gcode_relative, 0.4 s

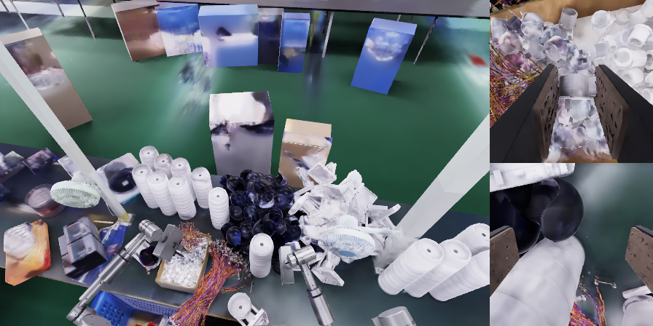R 366 -178 172, 24 0 -97, -97 0 -24, 77. L 460 314 166, -1 -34 -94, -93 35 -11, 23. Camera -66 -12 1433, 66 0 -75, -2 -100 -2

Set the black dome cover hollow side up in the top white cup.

T1 G91 G1 X2.0 Y-0.5 Z-5.3 A0.0 B0.0 C0.0 S77.7
T2 G91 G1 X-0.1 Y-0.9 Z1.4 A0.1 B0.2 C-0.4 S17.4
